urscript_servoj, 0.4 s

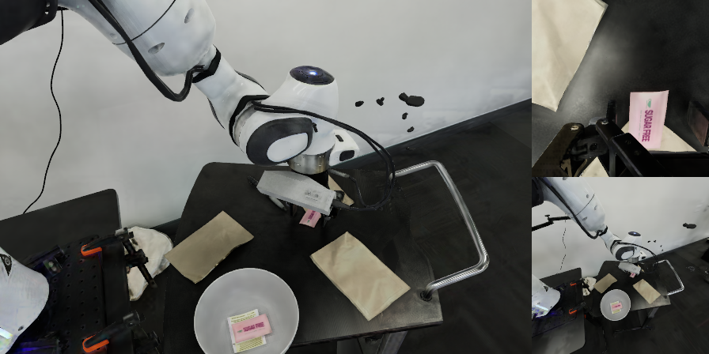R joints -14 37 11 -115 -13 151 -35, 598 -19 13, -1 0 -100, -64 76 1, 67. Camera 361 -481 632, 22 69 -69, 93 -37 -7
servoj([-0.2369, 0.6462, 0.1900, -2.0036, -0.2221, 2.6274, -0.6089])
rq_move(60)

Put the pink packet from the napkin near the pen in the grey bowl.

servoj([-0.2349, 0.6519, 0.1886, -1.9965, -0.2226, 2.6285, -0.6083])
rq_move(63)
